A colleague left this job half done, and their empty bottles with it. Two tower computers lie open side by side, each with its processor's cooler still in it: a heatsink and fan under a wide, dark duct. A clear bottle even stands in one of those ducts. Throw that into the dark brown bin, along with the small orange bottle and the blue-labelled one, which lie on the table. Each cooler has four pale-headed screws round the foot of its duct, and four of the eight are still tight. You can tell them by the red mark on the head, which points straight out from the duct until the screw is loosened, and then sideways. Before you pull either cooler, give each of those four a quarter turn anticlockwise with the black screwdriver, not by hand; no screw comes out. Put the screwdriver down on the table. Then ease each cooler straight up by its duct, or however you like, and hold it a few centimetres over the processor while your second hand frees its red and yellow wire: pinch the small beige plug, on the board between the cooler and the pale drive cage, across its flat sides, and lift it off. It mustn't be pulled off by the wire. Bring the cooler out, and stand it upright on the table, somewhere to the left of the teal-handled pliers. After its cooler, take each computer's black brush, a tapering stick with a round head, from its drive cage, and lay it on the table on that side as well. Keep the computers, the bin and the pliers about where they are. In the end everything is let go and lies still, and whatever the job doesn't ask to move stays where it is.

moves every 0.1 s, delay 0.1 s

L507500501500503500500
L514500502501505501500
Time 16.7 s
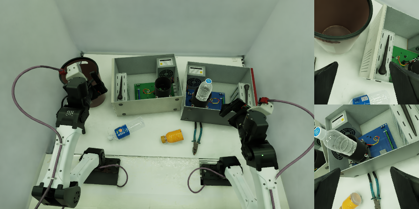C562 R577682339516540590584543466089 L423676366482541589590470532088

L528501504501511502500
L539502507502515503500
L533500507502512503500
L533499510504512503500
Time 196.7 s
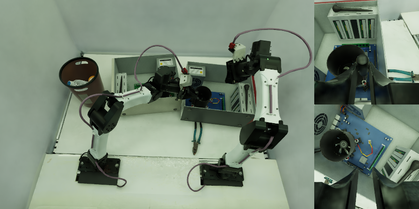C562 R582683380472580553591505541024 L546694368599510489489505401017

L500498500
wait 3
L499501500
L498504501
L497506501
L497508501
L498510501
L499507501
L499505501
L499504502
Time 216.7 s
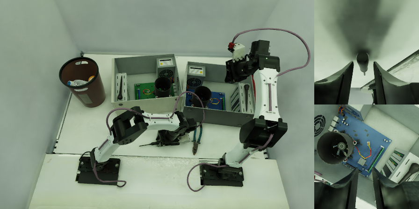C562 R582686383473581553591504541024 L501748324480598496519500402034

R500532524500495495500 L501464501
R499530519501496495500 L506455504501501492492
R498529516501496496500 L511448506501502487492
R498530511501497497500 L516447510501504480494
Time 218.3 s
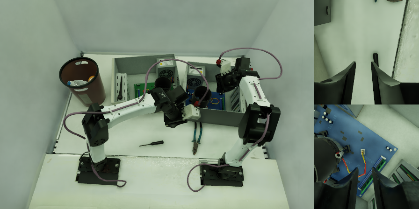C562 R582719389473583548589502545024 L520711336549587495502493400026

R496514504503499498500 L541454516503509467500
R497509505503499499500 L534462511503507474500
R497510504 L536463514503507476500
R496511503 L541462518504506478500
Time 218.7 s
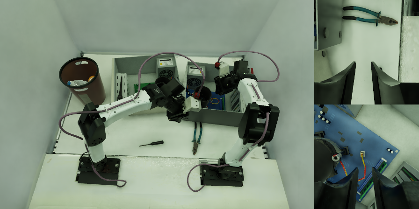C562 R582723389474583550589501545024 L527704340566575492496493400026

R496513502 L545460522504506477500
R496515501 L548466528504505479500
R496515501 L547475529503505482500
R496516501 L543479527502504485500
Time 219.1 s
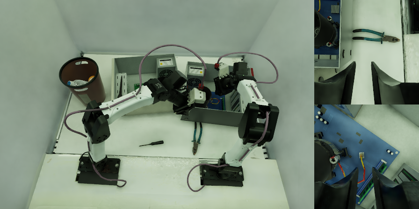C562 R582725390474582551589500545024 L537696346576564491492496400026

R495518501 L542484529503504487500
R495519501 L540489530503503489500
R495518501 L533490526503503491500
R495518500 L529496523502502493500
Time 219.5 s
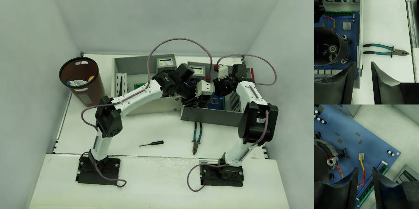C562 R582728389474582551589500545024 L548694356581558491490497401026

R495517501 L523499519501502494500
R495517501 L521499517501502495500
R495515501 L517499513501502496500
R495514500 L514501510501502496500
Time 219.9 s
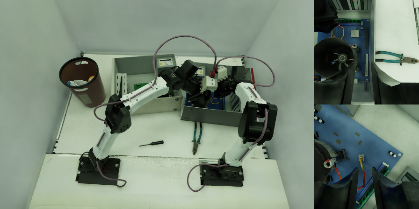C562 R582731390474582551589500545024 L554696362582556491490498400026

R495513500 L512501507501502497500
R495513499 L511500507501502496500
R495513499 L511499508501502496500
R495513499 L510500507501502496500
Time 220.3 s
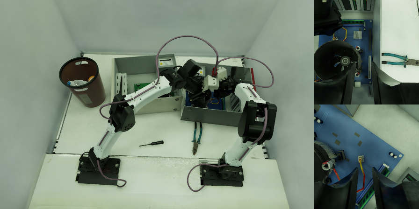C562 R582732390474582552589500545024 L556699364582556491490498401026

R494513499 L510499507501502496500
R494513499 L510500506501502496500
R495512499 L509498504501502496500
R495511499 L508497502501502496500
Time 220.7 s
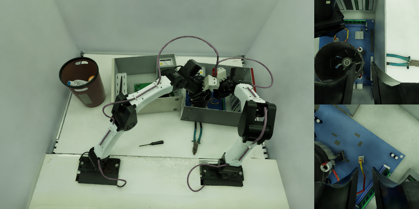C562 R582733390474581552589500545024 L557701366582556490490498401026

R496510499 L507494502501502496500
R496510498 L507493502501502495500
R496510498 L507493502501502495500
R496509498 L506494502501501496500
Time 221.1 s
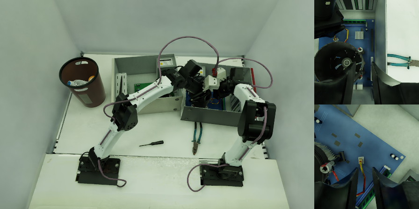C562 R581734390474582552589500546024 L558701366582556490489498401026

R498505499 L506494502502501496500
L506494502502501496500
L505495502502500497500
L503497501
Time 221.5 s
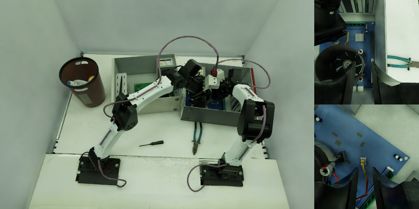C562 R581736390474582550589500546024 L559700366583554489488498401026

hold
hold
L499502499
L499502499
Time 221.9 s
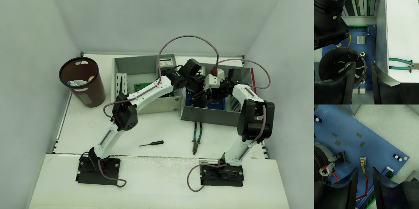C562 R581736390474582551589500546024 L559699367584553490488500401026

L499502499
L499502499
L499502499
L499502499
L499502499
L499502499
L499506499
L499511500
L499519500
L500520502
L501516503
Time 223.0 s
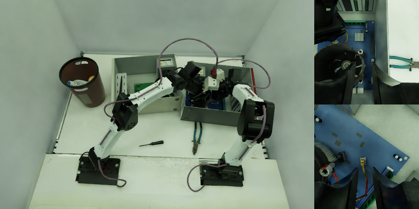C562 R581736390474582551589500546024 L559705366583555489488497401026

L502509504502500496500
L503501505503500495500
L501499503502500497500
L498497501
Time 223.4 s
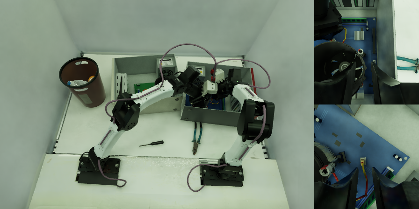C562 R581736390474582551589500546024 L560711367583554489488498401026

L497496500
L496496500500500499485
L496496500500500500485
L496496500500500500489
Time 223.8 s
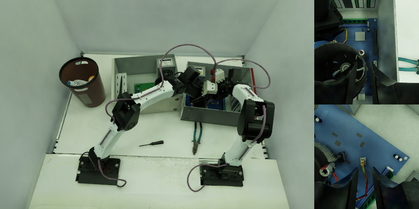C562 R581736390474582551589500546024 L560711367584553489488499401017

L495496498
L495497498
L495497498
L496497498499500501487
L496497498499500501487
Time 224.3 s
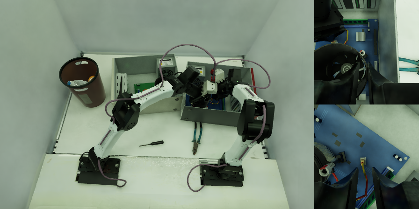C562 R581736390474582551589500546024 L560711367584553489488500401012

L497497499499499500489
L499497500500499500490
L499498500500499500490
L501496500
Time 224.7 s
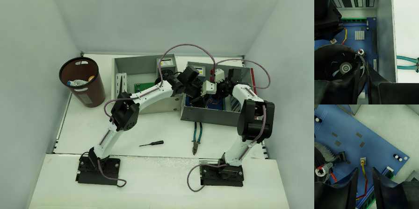C562 R581736390474582551589500546024 L559711367584553489487500401010

L501494501
L500489501
L500483501
L499477501
L498472501
L498467503
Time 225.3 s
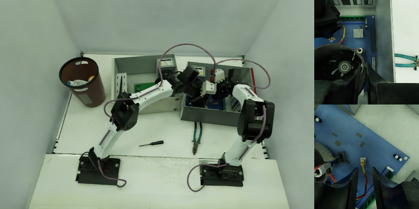C562 R581736390474582551589500546024 L558711366582556488487498401008

L497462505501498496492
L499460505502498495492
L501458505503499493493
L503459505503499492493
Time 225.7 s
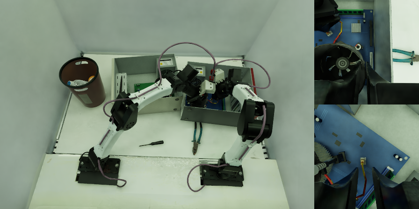C562 R581736389474582550589500546024 L555711366580559487488495401007

L505459505504499492493
L506459505504499491493
L506459505504499491493
L506459505504499491493
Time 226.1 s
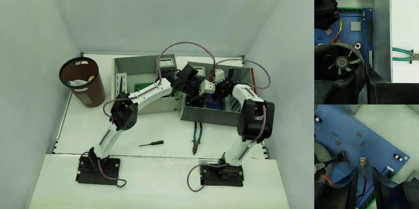C562 R581736389474582550589500546024 L554711366579559487488494401007

L506459505504499491493
L507459505504500491493
L507461504505500491493
L508467502505501491494
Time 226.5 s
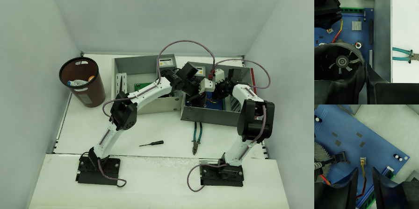C562 R581736389474582550589500546024 L554707367580559488490493401006

L509480499506503493494
L510493501506504495494
L510503503505504496494
L509507504504503497494
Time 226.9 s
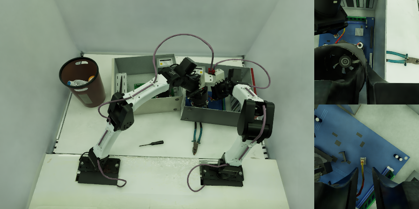C562 R581736389474582550589500546024 L553699367583555491492495400006

L508507504504503498494
L506509503503502499494
L503511502
L502513501
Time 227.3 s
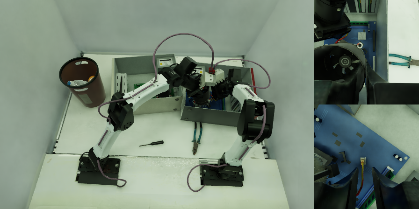C562 R581736389474582550589500546024 L555697368585552491490500401006

L501513500
L500514499498500503494
L500514499497500503494
L499514499497500503494
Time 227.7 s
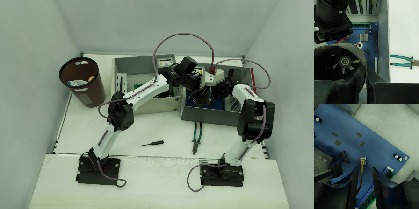C562 R581736389474582551589500546024 L555697368585552491489501401006

L499510499498500502494
L498505498
L498501498
L499498498
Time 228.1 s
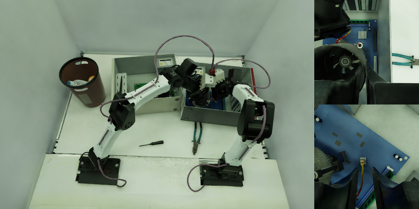C562 R581736389474582551589500546024 L555701368584554490489499401006

L500495499
L500495499
L500495500
R498504499 L500495500
R496508499 L500495499
R495514498 L500495500
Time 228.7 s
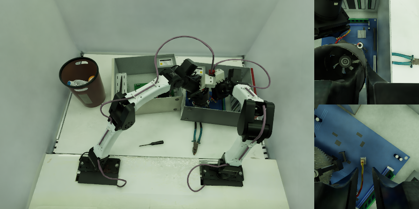C562 R581737389474583550589500546024 L555702368584554490489499401006

R494517501 L500495500
R495517505 L500495500
R495516507 L500495500
R496514508 L500496500
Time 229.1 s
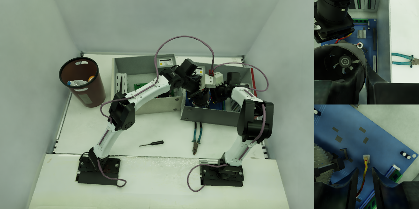C562 R580740387474583549589501546024 L555702368584554490489498401006

R496515507 L500496500
R497514506 L500496500
R497513505 L500496500
R497513504 L500496500
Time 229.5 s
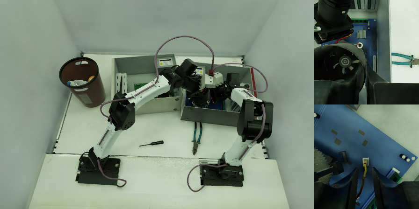C562 R580741388474582551589500546024 L555702368584554490489498401006

R497512503 L500496500
R497512503499500499488 L500496500
R497513502499500499488 L500496500
R497511502499500499491 L500496500
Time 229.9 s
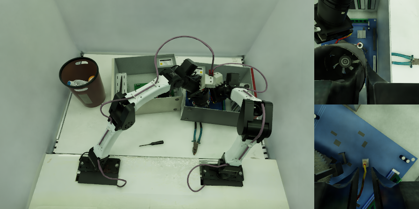C562 R579742388474582551589500546017 L555702368584554490489498401006

R499507501 L500496500
R501502502 L500496500
L500496500
R501499500500500500488 L500496500
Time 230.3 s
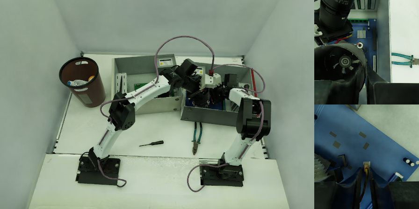C562 R579744389474582551589499546012 L555702368584554490489498401006

R500500500500500500488 L500497500
R500500499499500500493 L500497500
R499500499499500500495 L500497500
R499500499499500500495 L500497500
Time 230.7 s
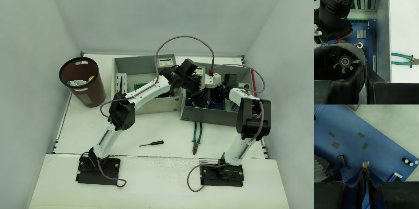C562 R579744389475582551589499546006 L555702368584554490489498401006

R499500499499500500495 L500497500
R500495499 L500497500
R500491499 L500497500
R500482499 L499497500
R500474499 L500497500
R500464499 L500497500
R500454500
R500454500
R500455500503499502495
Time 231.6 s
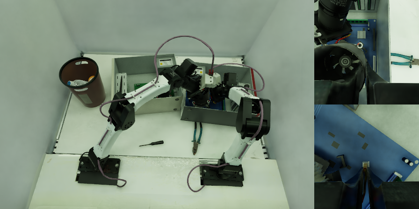C562 R579744389476584549589499546006 L555701368584554490489499401006

R500457500504500502495
R500469500504499502495
R500480501503499502495
R500483503503500502495
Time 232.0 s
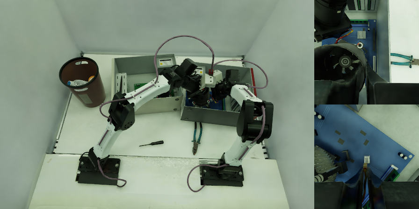C562 R579737388476584548589500546005 L555701368584554490489499401006

R499483505504499501495
R500485506504499501495
R500489505503500500495
R501496502
